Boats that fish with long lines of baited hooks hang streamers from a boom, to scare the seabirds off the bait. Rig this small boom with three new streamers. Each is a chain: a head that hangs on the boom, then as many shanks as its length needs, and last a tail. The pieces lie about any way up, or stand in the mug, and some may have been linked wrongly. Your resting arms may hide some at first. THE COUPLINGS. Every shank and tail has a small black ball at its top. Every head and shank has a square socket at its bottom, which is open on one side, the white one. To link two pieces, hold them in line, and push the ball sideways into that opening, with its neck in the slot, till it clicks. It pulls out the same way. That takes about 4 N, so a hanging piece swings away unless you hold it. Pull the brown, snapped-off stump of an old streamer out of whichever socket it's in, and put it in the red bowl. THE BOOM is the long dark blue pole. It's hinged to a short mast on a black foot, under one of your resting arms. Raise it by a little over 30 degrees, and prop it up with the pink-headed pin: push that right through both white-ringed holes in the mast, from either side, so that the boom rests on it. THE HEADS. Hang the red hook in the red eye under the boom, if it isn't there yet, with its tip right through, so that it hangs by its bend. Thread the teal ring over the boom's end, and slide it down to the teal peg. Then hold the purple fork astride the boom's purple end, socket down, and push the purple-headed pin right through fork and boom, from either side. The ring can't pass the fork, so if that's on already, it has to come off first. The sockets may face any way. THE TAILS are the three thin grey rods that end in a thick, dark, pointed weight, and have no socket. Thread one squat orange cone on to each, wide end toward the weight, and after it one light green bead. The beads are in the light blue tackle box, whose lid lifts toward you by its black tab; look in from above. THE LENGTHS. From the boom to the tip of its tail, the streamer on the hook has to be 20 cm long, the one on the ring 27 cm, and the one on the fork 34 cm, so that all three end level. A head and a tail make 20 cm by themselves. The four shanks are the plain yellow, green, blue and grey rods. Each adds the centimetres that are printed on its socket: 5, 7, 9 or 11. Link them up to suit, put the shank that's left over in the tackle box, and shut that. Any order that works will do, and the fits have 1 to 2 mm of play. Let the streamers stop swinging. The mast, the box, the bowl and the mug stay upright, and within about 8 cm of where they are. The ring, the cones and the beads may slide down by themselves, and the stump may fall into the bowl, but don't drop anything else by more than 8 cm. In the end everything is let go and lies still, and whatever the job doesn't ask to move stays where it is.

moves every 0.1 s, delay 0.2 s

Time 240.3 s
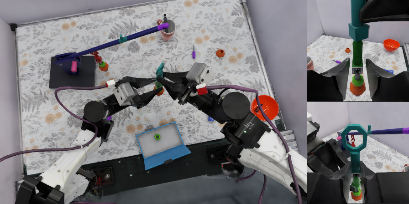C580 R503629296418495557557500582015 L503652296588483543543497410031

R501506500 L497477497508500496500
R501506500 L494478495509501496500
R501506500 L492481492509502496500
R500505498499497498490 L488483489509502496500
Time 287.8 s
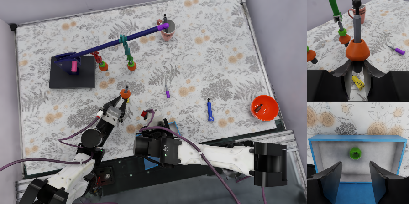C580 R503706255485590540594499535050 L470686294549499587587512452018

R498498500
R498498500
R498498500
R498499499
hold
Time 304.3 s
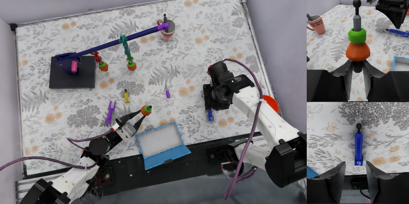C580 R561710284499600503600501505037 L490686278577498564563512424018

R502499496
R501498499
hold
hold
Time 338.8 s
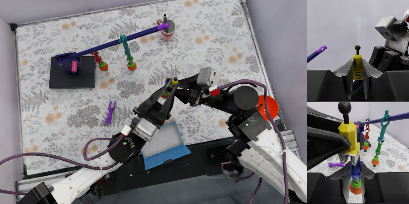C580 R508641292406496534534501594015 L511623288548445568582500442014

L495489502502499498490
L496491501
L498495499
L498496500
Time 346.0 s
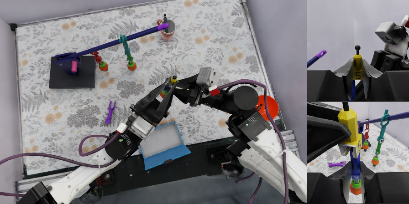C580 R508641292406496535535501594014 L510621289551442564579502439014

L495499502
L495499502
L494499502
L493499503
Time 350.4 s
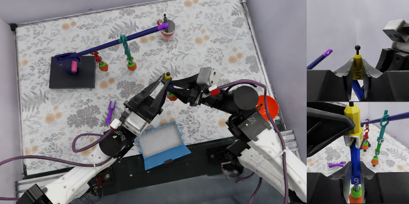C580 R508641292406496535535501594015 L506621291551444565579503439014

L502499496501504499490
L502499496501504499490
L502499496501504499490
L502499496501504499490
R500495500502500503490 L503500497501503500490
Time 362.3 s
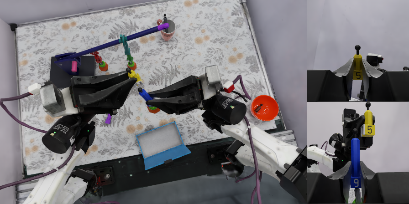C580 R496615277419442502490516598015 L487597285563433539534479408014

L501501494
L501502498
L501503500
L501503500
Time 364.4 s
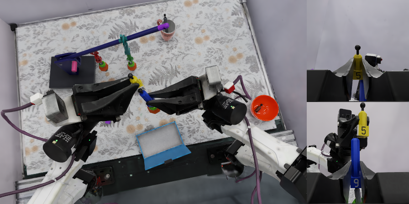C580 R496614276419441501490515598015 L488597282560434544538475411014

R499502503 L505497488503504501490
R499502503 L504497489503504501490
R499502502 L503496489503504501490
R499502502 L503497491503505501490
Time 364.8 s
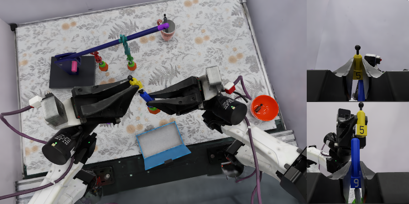C580 R496614276419441500489515598015 L488596281560434544538476411014

R499502502 L502497492503505501490
R499502502 L502498494503504501490
R499502502 L503500495503504501490
R499501502 L503500494503504501490
R499501502 L503499494503504501490
R499501502 L503499494502505501490
L503499494503504501490
L503499494502504501490
R501499498 L502498495502504500490
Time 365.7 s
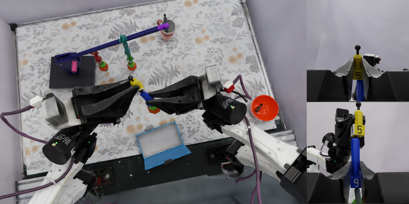C580 R496615277419442503491518598015 L488596280561434543538477410014

R501499497 L501498497502503500490
R501499497 L501498497501503500490
R501499497 L501498497
R501499497 L501498497
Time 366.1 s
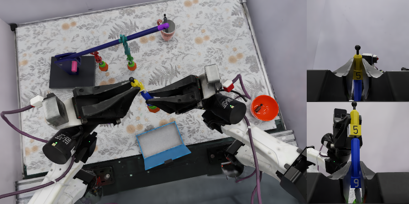C580 R496615277419442503491518598015 L489597280562433541536478409014

R500500497 L500498498
R500500498 L500498498
L500498499
hold
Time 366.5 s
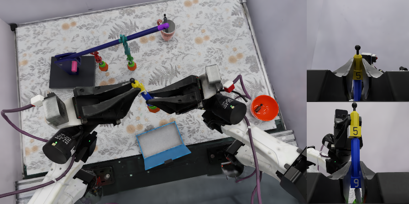C580 R496614277419441502491517598015 L489596279563433540534478409014

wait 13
L500500501499501500490
L500499502
L500497502
L498496502
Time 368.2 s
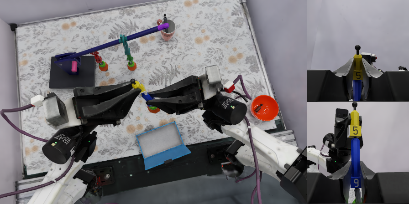C580 R496614277419441502490516598015 L489596279564434540534478409014

L497495502500500500490
L497496503
L497496503
R499502501 L496496502
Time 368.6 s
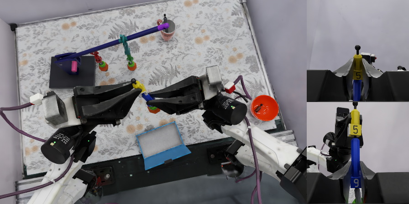C580 R496614277419441501490516598015 L490595279565435539533478408014

R499502501 L496497502
R499502501 L496497502
R499502501 L496497502
R499502501 L497497502
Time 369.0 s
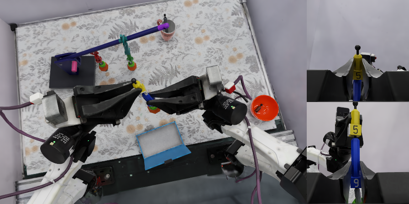C580 R496614277419441501490516598015 L489595279565435539533478408014

L497497501
L497497501
L497497501
L498497501
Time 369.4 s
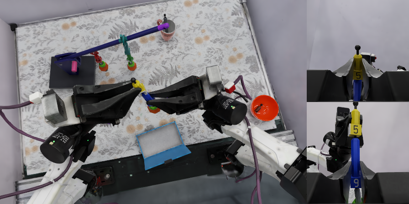C580 R496614277419441502490516598015 L489595279565435539533477408014

L498497500
L498496499
L498497499
L498497499
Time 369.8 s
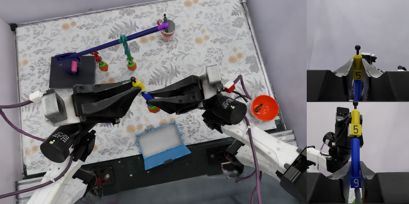C580 R496614277419441502491516598015 L489596280565435540533477408014

L498497499
L498497499
L498497499
L498497499
L498497499
L498497499
L498497499
L498497499
L498497499
L498497499
R500501501499500500530 L501501500500500500490
R500501501499501500530 L503505501499501501490
R501500501500501501527 L503504501
R502498501 L507510502497502504490
R502497501 L509514504495503506490
R502496500 L510516505494503507490
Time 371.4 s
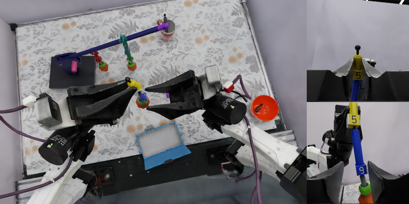C580 R496615277419442501490516598044 L487592279560430538534480408014

R502496501 L511518505494504507490
R502496501 L511518505494504507490
R505495499500500502500 L510518502494504507490
R507494497501500503500 L508518500493504507490
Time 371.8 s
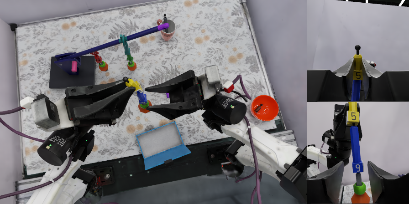C580 R496615277419442501490516598044 L486591279560429538535481408014

R509500498500500501500 L505521494492505508490
R511506499498501500500 L502524490490506509490
R509521506492505494500 L496529481488508509490
R505532512487508490500 L494536476485511510490
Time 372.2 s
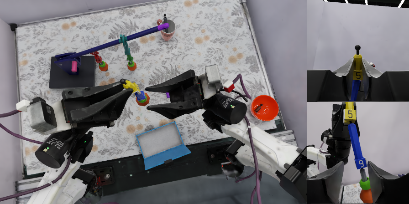C580 R496615277418442502490517598044 L485589277559428537535482408014

R497549520477514482500 L489537469484513510490
R489564529470521477500 L486535463484514510490
R482577526464523471500 L485533462486513509490
R479586520461524468500 L486532464486512508490
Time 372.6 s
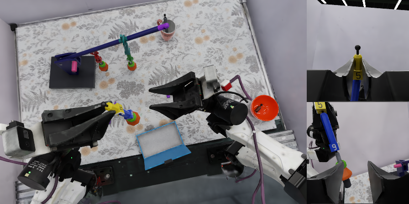C580 R497625280413453514498531595044 L476588265560428535534483408014

R478589512459523466500 L491532477486510508490
R479585507459523465500 L494531488486507507490
R478575501459522466500 L498532505484505506490
R475568499459521467500 L499531513484503505490
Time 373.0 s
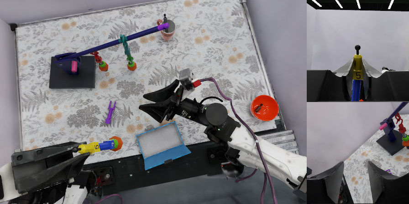C580 R489653280409498541531562572044 L466587247562427530534490407014

R476569496459520466500 L501528517485503504490
R477571492458520464500 L502528521484503503490
R478567489459519464500 L504527521484504503490
R479562486460518464500 L505527521484504503490
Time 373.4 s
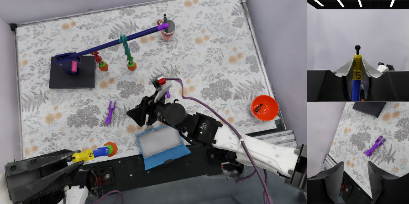C580 R478674278423547544563568538044 L464588245562428532536490407014

R480555487464517466500 L505526521484504503490
R481550487466516468500 L505526522484504503490
R482543487469514471500 L504523520486504503490
R483538487472513474500 L503517516488503502490
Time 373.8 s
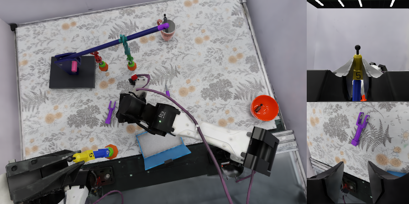C580 R467692276452582530587549504044 L465591245563430533536488407014

R486532489476511477500 L502511512492502501490
R488527491479509480500 L500506509494501500490
R490520494484507485500 L500503506497501500490
R491515497488506489500 L500501503
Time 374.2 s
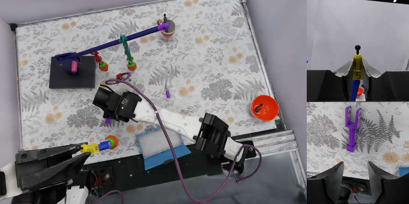C580 R457704275473596512595528485044 L466595249565435538534480408014

R491509502493504495500 L499499501
R488503506497503500500 L499498499
R493500505 L499497498
R497497504 L499497497
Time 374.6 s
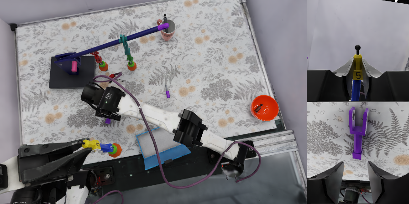C580 R451709276479598505596522480044 L466596250566436539532477408014

R500496502 L499497498
R501496501 L499497498
R500496502 L500498498
R500496502 L500498499
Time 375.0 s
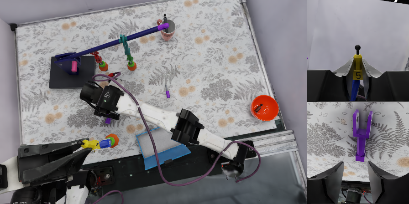C580 R450709276479598505595522480044 L466596250566435539533478408014

R500496502
R500498502
hold
hold
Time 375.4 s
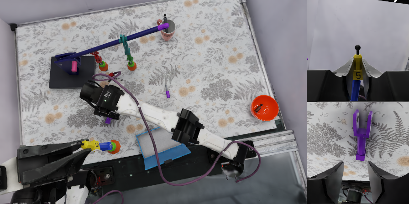C580 R451709277478598505595522479044 L466595250566435539533478408014

hold
hold
hold
hold
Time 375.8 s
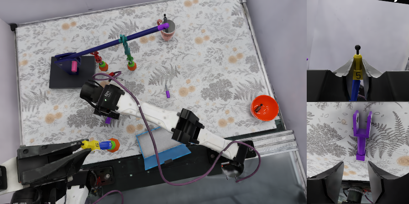C580 R451708277478597505595522478044 L466595250566435539533478408014

hold
hold
hold
hold
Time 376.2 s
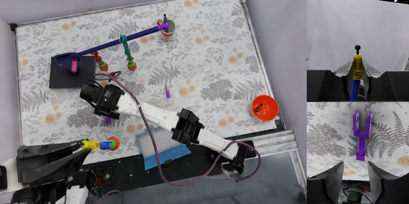C580 R451708277478597505595522478044 L466595250566435539533478408014

hold
hold
hold
hold
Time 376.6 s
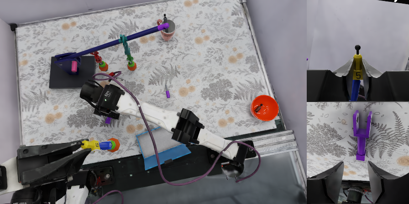C580 R451708277478597505595522478044 L466595250566435539533479408014

hold
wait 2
R498501500
R497502501501500502500
R495506501
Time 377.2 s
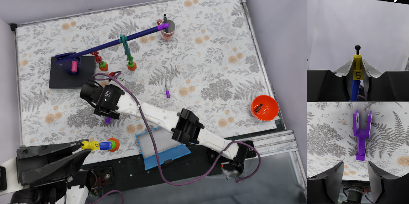C580 R450708277478597505595523478044 L466595250566435538533479408014

R495511501501500502500
R494511501501499503500
R495515500501499503500
R499516499501500501500
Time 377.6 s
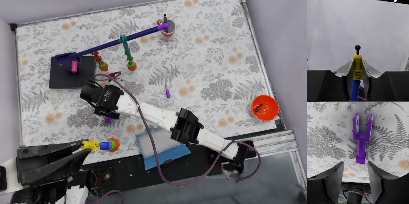C580 R450711277478597505595522478044 L466595250566435539533479408014

R500512498501500501500
R500505498501500502500
R501503498501500501500
R501501498
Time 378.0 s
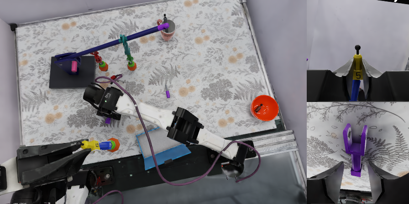C580 R451719277480598504596520478044 L466595250566435539533478408014

R501501498
R501500498
R501500498
R501500498
R501501498
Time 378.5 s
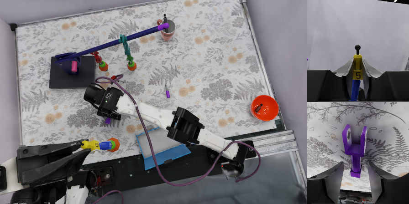C580 R451719277480598504595521478044 L466595250566435539533478408014

R501500498
R501501498
hold
hold
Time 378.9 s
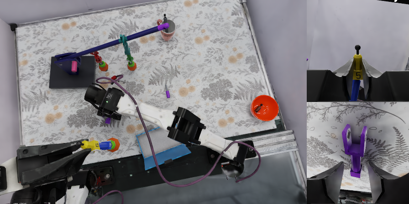C580 R451719277479598505595522478044 L466595250566435539533479408014

R501501500500499500460
R501501500500500500460
R501499501500500500470
R499497500500499500485
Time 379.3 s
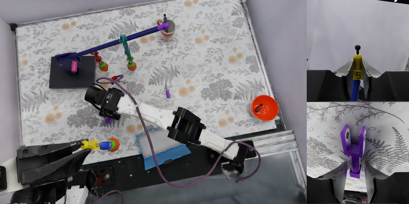C580 R451719276479598505595521478023 L466595250566435539533479408014

R499497501500499500485
R499497500500499500485
R498497500
R498497501
R498497501
R498499501
R500502501
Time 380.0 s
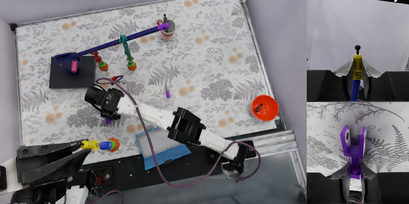C580 R451718276479598505595522478015 L466595250566435539533479408014

R502505500
R502506500
R502505500
R501503500
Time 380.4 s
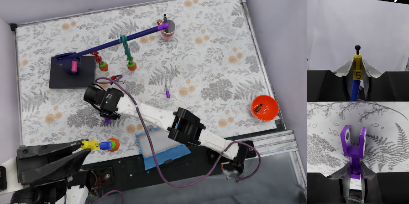C580 R450718276479598505595522479015 L466595250566435539533479408014

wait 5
R501498500 L500501501
R502496499 L500502503499500500490
R504490498500499499490 L500502502
R505483498500498499490 L500501501
R500467501504493503490 L500500500
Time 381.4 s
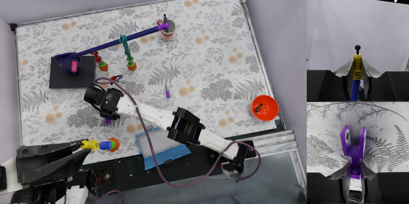C580 R451719276479598505595521479015 L466595250565435539533479408014

R493452504508488509490 L500500499500500500490
R487432508515481517490
R484414510520475524490
R485389511527471530490
